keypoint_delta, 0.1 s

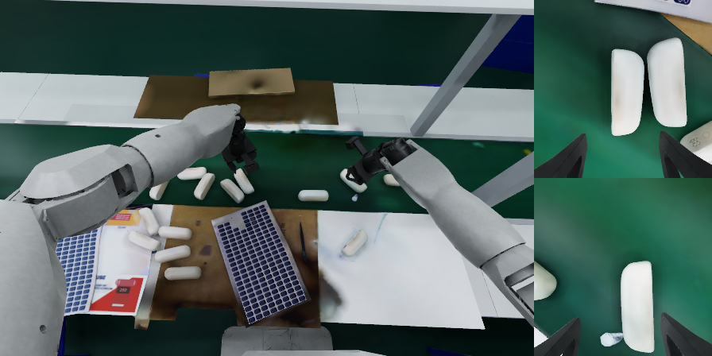R 312 778 478, -24 93 28, 77 0 64, 61. L -80 770 493, 6 99 -11, -85 0 -52, 55. Base. Head 0 60. Camera 874, 1 86 50, 100 -1 0

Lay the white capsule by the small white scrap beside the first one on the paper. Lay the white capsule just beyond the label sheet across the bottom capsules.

R503499501497501498504501503 L500500500503500503495500498 B500500500
